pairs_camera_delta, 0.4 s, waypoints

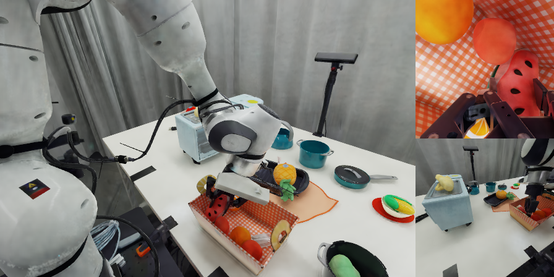R 34 216 646, -33 82 46, -93 -35 -4, 45. Camera 561, -8 -88 -48

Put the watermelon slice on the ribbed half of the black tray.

position x=+14 y=-118 z=-49 rotation rx=+1.4 ry=-4.2 rz=-6.1 grip=-39
